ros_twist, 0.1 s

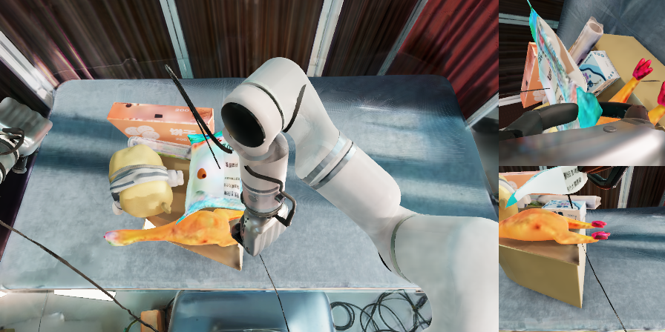R 386 -13 322, 70 36 -61, -51 -34 -79, 10, tips 6 99 103, -8 115 140, -16 79 91, -33 80 78, -49 79 65. L 496 410 358, 2 44 -90, 100 -7 -2, 66, tips -10 84 134, 1 137 151, 11 78 90, 26 80 78, 42 87 67. Camera 180 -25 856, 47 1 -88, -3 -100 -2

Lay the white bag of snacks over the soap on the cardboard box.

right_twist: {linear: {x: 0.014, y: 0.019, z: -0.017}, angular: {x: -0.03, y: 0.00, z: 0.07}}
right_gripper: {position: 0.000}
right_thumb: {thumb_x: 0.000, thumb_y: 0.000, thumb_z: 0.000}
right_index: {index_x: 0.000, index_y: 0.000, index_z: 0.000}
right_middle: {middle_x: 0.000, middle_y: 0.000, middle_z: 0.000}
right_ring: {ring_x: 0.000, ring_y: 0.000, ring_z: 0.000}
right_little: {little_x: 0.000, little_y: 0.000, little_z: 0.000}
left_twist: {linear: {x: 0.000, y: 0.000, z: 0.000}, angular: {x: 0.00, y: 0.00, z: 0.00}}
left_gripper: {position: 0.072}
left_thumb: {thumb_x: 0.000, thumb_y: 0.000, thumb_z: 0.000}
left_index: {index_x: 0.000, index_y: 0.000, index_z: 0.000}
left_middle: {middle_x: 0.000, middle_y: 0.000, middle_z: 0.000}
left_ring: {ring_x: 0.000, ring_y: 0.000, ring_z: 0.000}
left_little: {little_x: 0.000, little_y: 0.000, little_z: 0.000}
